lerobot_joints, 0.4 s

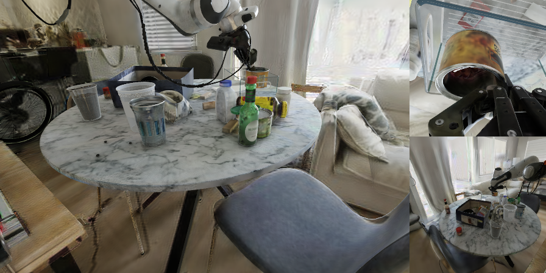R joints -22 61 7 -55 -19 145 24, 850 -298 140, 41 -25 -88, 53 85 1, 5. Camera 94 -646 275, 70 55 -46, 60 -80 -4
{"j1.pos": -22.5, "j2.pos": 61.5, "j3.pos": 7.3, "j4.pos": -55.3, "j5.pos": -19.5, "j6.pos": 144.8, "j7.pos": 24.2, "grip.pos": 6}

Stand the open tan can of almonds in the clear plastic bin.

{"j1.pos": -21.2, "j2.pos": 66.3, "j3.pos": 4.8, "j4.pos": -54.4, "j5.pos": -20.3, "j6.pos": 149.6, "j7.pos": 26.4, "grip.pos": 0}
